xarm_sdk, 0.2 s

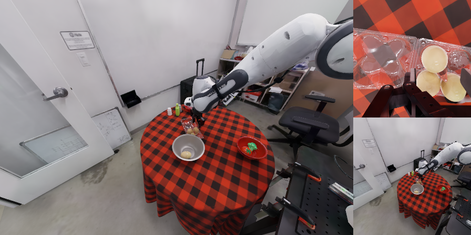R 717 -46 97, 4 0 -100, -96 28 -4, 62. Camera 364 440 643, 59 -51 -63, -68 -73 -5
arm.set_servo_cartesian([716.8, -46.0, 96.8, -177.7, 0.5, -106.5])
arm.set_gripper_position(595)

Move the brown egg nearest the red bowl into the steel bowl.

arm.set_servo_cartesian([714.2, -47.5, 97.0, -177.9, 0.3, -106.4])
arm.set_gripper_position(593)
